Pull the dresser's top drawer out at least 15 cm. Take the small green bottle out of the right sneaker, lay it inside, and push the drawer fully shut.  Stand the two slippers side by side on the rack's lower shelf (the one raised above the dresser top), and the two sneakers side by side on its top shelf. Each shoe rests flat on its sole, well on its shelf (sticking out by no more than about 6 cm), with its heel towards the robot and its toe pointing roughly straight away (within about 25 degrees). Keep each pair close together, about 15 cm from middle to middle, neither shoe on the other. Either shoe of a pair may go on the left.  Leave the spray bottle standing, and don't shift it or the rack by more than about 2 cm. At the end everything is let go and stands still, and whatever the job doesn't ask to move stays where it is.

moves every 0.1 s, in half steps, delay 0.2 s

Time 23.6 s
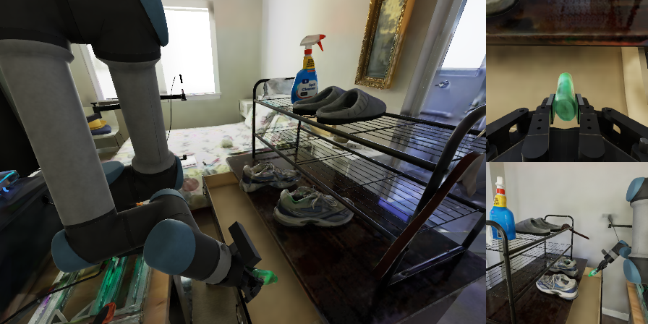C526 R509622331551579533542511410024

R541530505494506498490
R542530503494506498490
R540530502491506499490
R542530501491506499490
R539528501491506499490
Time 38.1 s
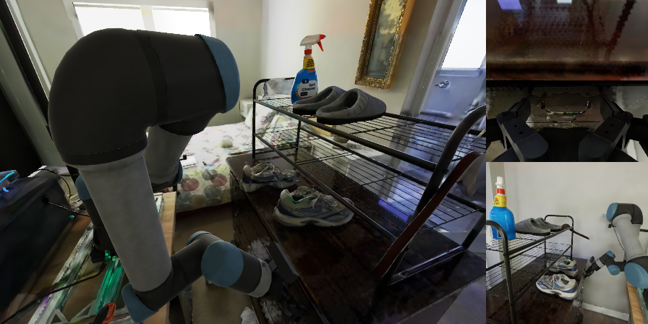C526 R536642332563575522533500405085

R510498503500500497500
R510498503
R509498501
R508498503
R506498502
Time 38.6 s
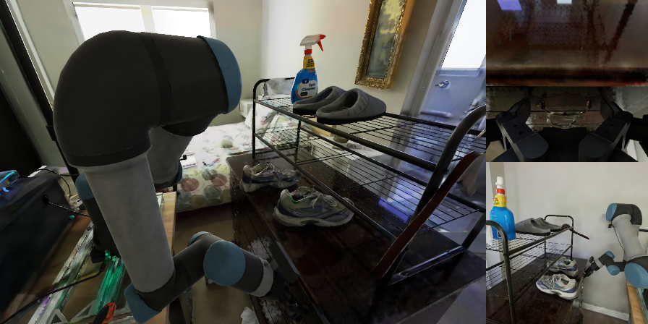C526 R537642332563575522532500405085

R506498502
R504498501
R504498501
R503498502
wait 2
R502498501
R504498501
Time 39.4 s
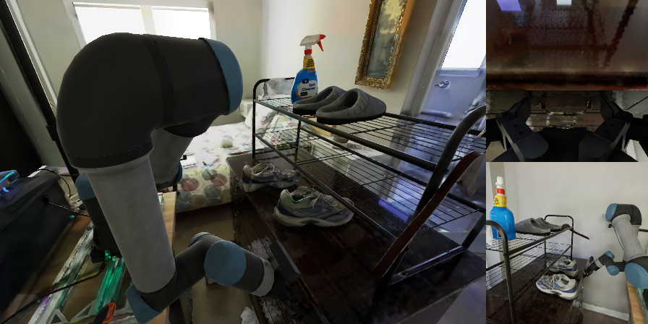C526 R538642333563574522532500405085

R504498501
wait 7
R468468496
R431438492
R407402509
R392378526501500498500
R397364554501500496500
R422392550
R431390564502502494500
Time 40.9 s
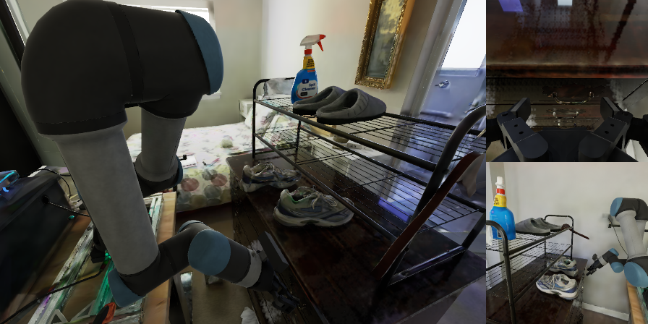C526 R529632333564574522533500406085

R442386579502502494500
R446374594502502494500
R453364609503504492500
R465394589502502494500
R472392596502502494500
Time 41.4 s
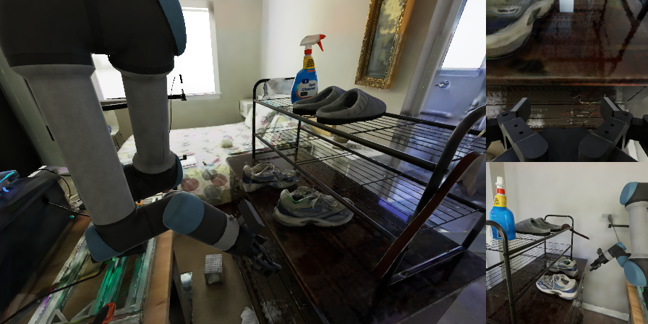C526 R519614344566572522532500405085

R480390602503502492500
R484380614503502492500
R491370625504504491500
R493400599503502492500
R498396602503502492500
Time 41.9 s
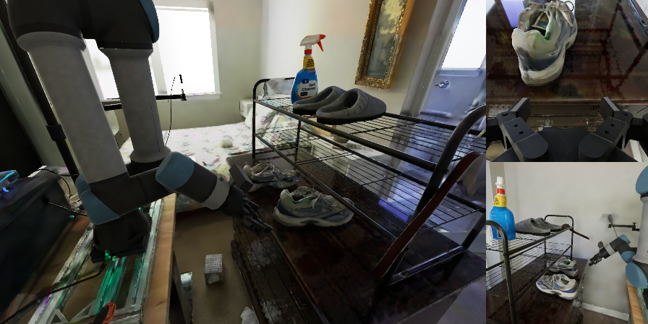C526 R516596359569569522531499405085

R504394607503502492500
R511384617503504492500
R522372627504504491500
R517400599503504492500
R522396602504504491500
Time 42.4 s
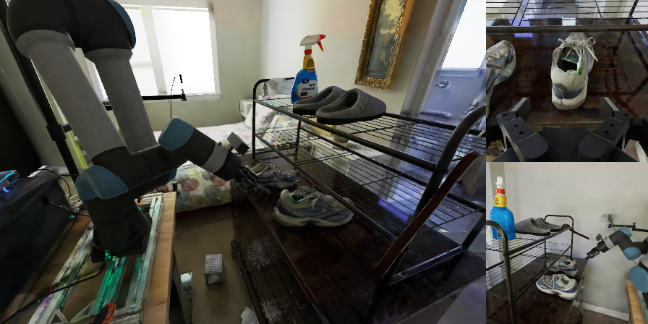C526 R516580375572566523530500405085

R528394604503504490500
R538384614503504490500
R547374623502504487500
R538400597503504490500
R543398601503504490500
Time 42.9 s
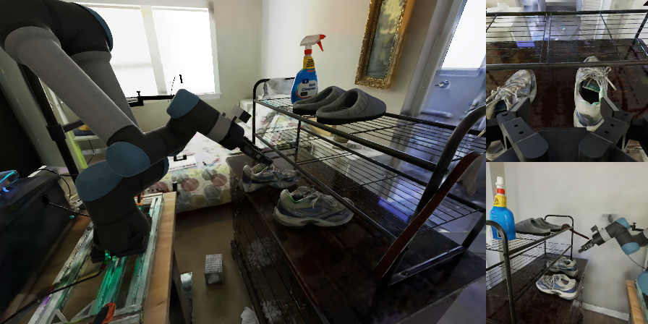C526 R520563392575562523529500404085

R549398602503504490500
R558390611504504488500
R567382618504504488500
R553408593503504490500
R557406596503504490500
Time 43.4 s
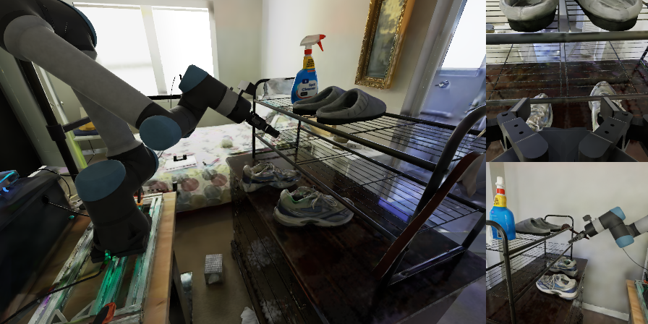C526 R528547408579557522527500404085

R563406597503504490500
R574398606503506490500
R560418583501504491500
R544442559502504494500
R525468533
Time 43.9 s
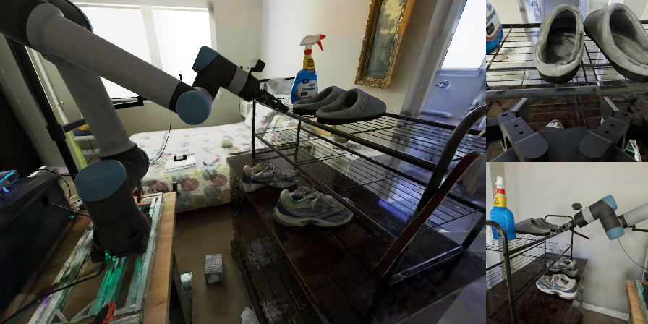C526 R537532423583552522525500403085

R513486517
R505496506
hold
hold
hold
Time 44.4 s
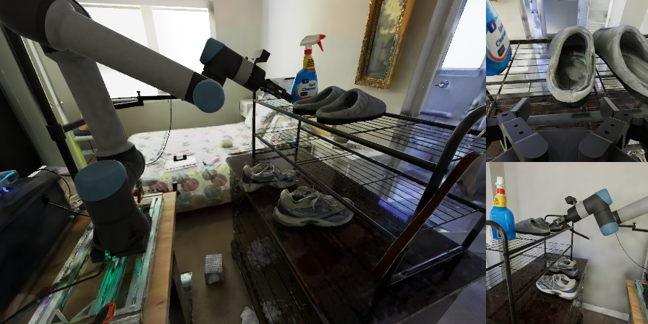C526 R541526429584550521524500403085

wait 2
R529516501
R584546507500502500500
R613562508
R601556507
R574540504
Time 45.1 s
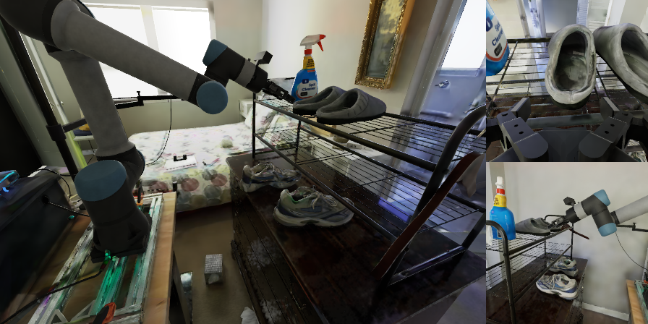C526 R545529430584550521524500403085

R542524501
R523510499
R511504498
R507500497
R504498498
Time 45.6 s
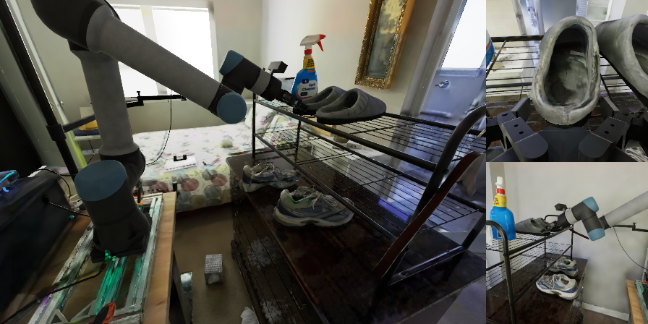C526 R555535431584550520523500403085

hold
hold
R498498499500502500460
R497498500500502500460
R497498500500502500460
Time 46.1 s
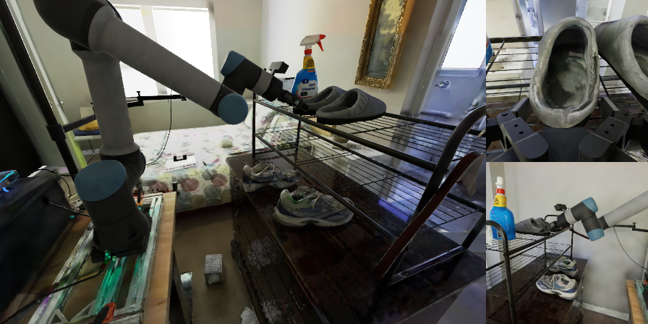C526 R556535430584550520523500403085

hold
R498500503500500500460
R498500503500500500460
R471464509498500506460
R446430513497500510490
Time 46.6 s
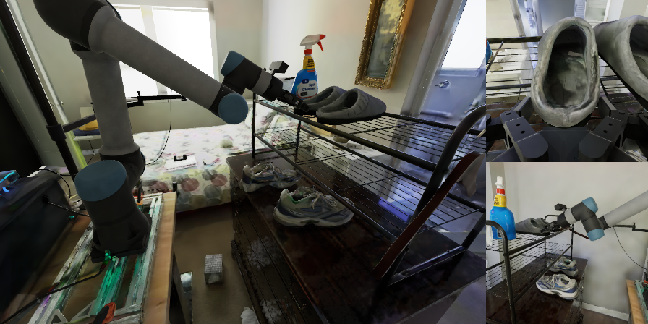C526 R556535430584550519522500402080

R411408514495506516490
R382394513495510521490
R362392506496518522490
R387418502497514518490
R380418495497518518490
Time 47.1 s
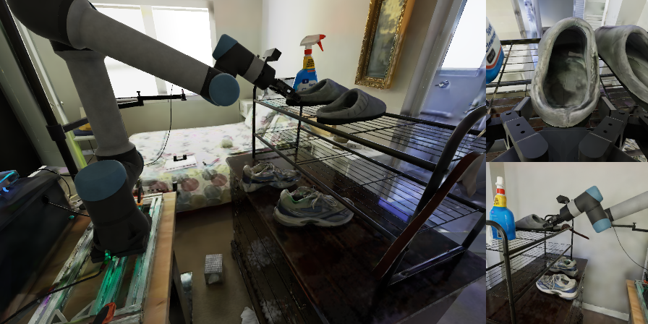C526 R547525432581556517520500402080

R377416485498524516490
R365408478498530516490
R357400468498536516490
R387420472499528512490
R386416467500532510490
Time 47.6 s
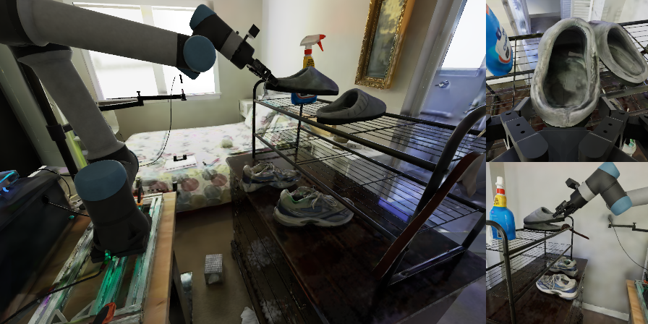C526 R528513431577563507509500400080

R385412461501534508490
R376402452501540508490
R368392444501546508490
R397414455501536506490
R396410449501538506490
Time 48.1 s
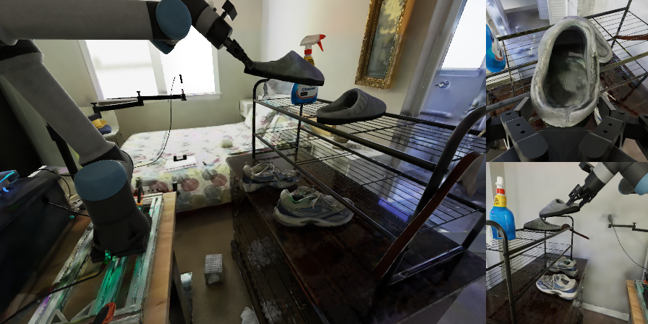C526 R510500426573568494491500400080

R427436464500528503490
R450454474499520502490
R470472483500512500490
R486486492
R494492495
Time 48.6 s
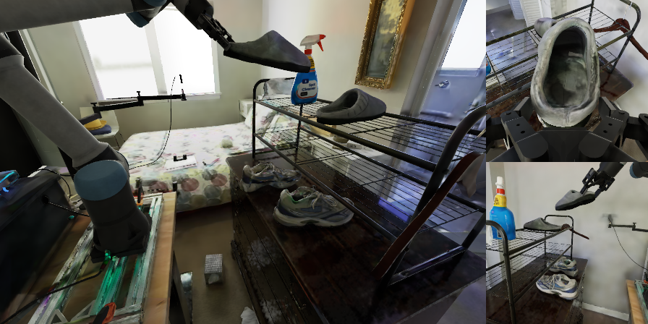C526 R496488420569570481474500404080

R498496499
hold
hold
hold
hold
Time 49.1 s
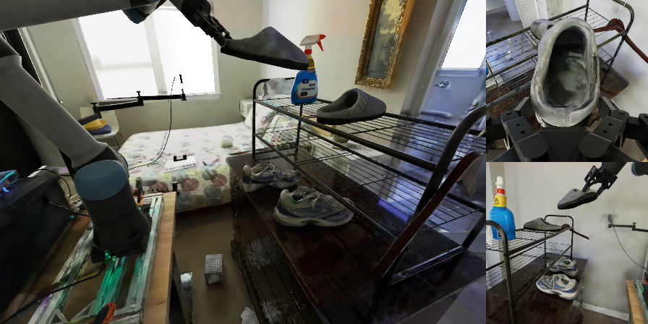C526 R495487419569570480472500404079

hold
R502514501
R503552500500502500490
R503604500499506502490
R498666496499510502490
R487718488500512503490
R472756477502514501490
R472708480500512500490
R460714471500512500490
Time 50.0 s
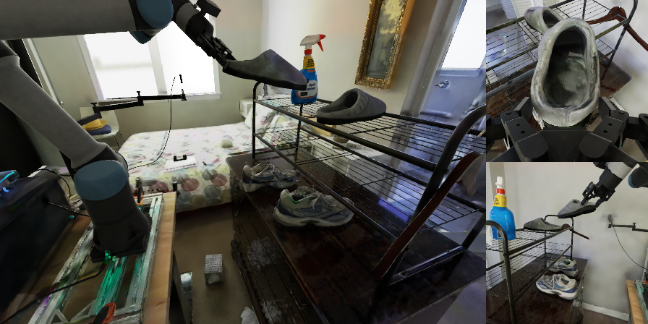C526 R495503419568570478469500405079

R450704464500512500490
R444694462500510500490
R449660465500508500490
R462612475500506500490
R476568482
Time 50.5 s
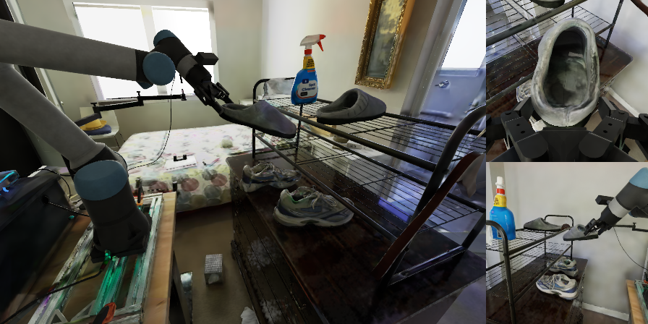C526 R490535414566570474463500407079

R485538489
R492520494
R495510496
R497506498
R497504498
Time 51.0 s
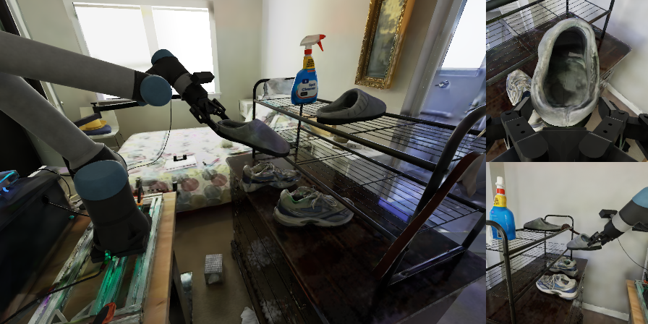C526 R486546412566570473461500408079

hold
hold
hold
hold
hold
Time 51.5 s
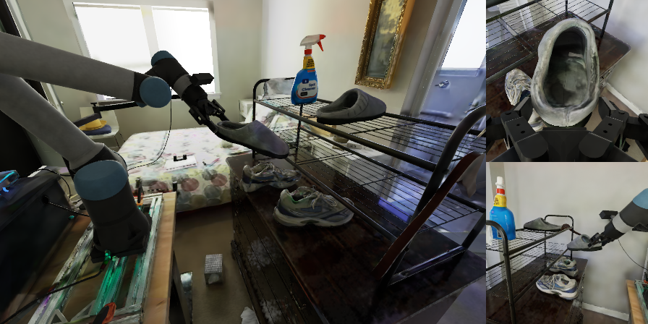C526 R486547412566570472461500408079

R505500504
R518506513502496501490
R540512527503490502490
R565522543506484502490
R595530557509478501490
R621538568512472501490
R644546577511464498490
R663552579512458494490
R676558578510454490490
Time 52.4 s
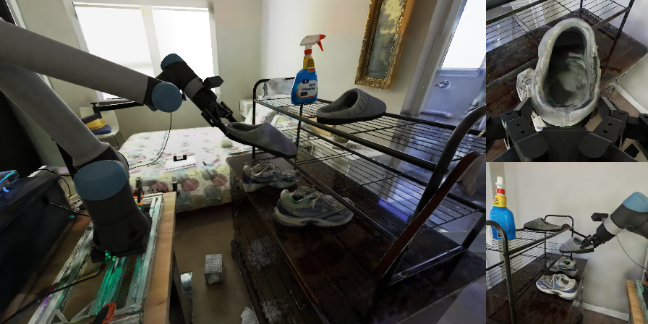C526 R495550418567572481469503405079

R685560572509450484490
R686562564507448480490
R683564551503446475490
R672562539501448471490
R658562528498450469490
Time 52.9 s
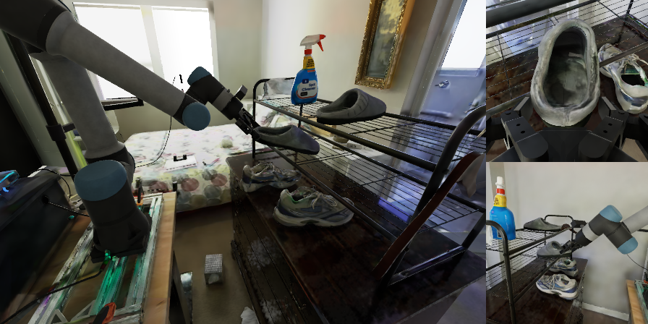C526 R521559430573569501493509401079

R639558517495452466490
R619554507494458468490
R596548501492464470490
R575540495493470473490
R554528494495478479490
